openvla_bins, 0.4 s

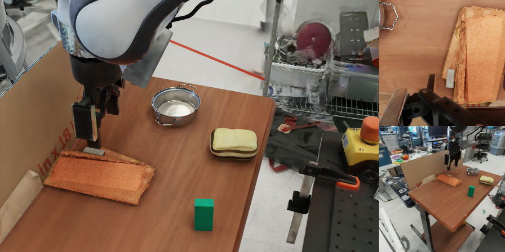R -144 7 754, -3 75 66, -21 64 -74, 85. Camera 581, 0 -76 -65

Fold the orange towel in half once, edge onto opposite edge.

128 120 121 129 128 128 254
